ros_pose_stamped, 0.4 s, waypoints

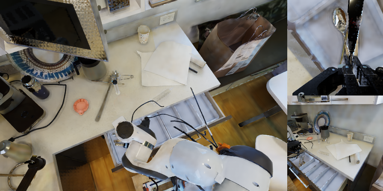R 344 239 9, 14 -1 -99, -86 50 -12, 11. Camera 108 236 1030, 40 -15 -90, -35 -94 0
pose: {position: {x: 0.3439, y: 0.2393, z: 0.0089}, orientation: {x: -0.499, y: 0.864, z: -0.040, w: 0.055}}
gripper: {position: 0.0111}

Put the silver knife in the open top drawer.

pose: {position: {x: 0.3450, y: 0.2561, z: -0.0976}, orientation: {x: -0.476, y: 0.877, z: -0.041, w: 0.046}}
gripper: {position: 0.0001}
